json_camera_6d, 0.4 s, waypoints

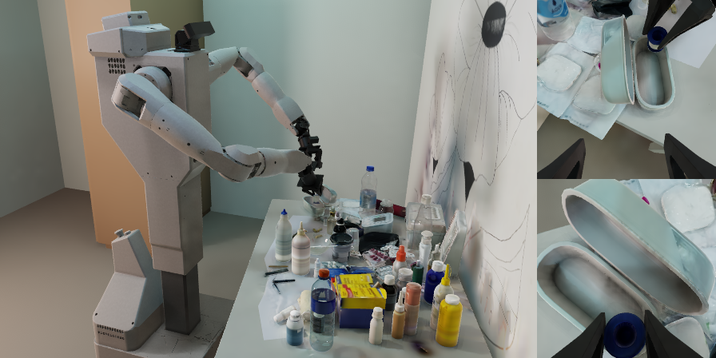R 206 63 2151, 38 64 67, 85 4 -52, 30. L 203 -56 2290, 23 87 -43, -95 11 -29, 60. Camera 886, 0 -94 -34
{"right": {"position": [0.206, 0.063, 2.151], "rotation": [0.361, -0.767, 0.531, 0.852, 0.040, -0.522], "gripper": 0.030}, "left": {"position": [0.203, -0.056, 2.290], "rotation": [0.210, -0.475, -0.854, -0.950, 0.107, -0.293], "gripper": 0.060}}

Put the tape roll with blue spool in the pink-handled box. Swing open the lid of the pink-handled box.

{"right": {"position": [0.206, 0.082, 2.158], "rotation": [0.358, -0.768, 0.531, 0.854, 0.039, -0.519], "gripper": 0.019}, "left": {"position": [0.203, -0.056, 2.290], "rotation": [0.210, -0.475, -0.854, -0.950, 0.107, -0.293], "gripper": 0.060}}
